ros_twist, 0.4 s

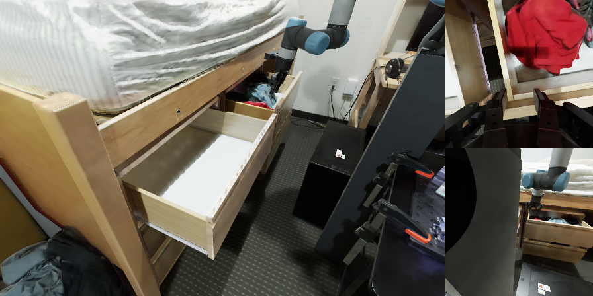R 521 -41 -408, 13 7 -99, 2 -100 -6, 36. Camera 105 899 -18, 49 -63 -60, -78 -62 2

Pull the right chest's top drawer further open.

twist: {linear: {x: 0.013, y: -0.088, z: -0.106}, angular: {x: -0.07, y: 0.13, z: 0.20}}
gripper: {position: 0.031}
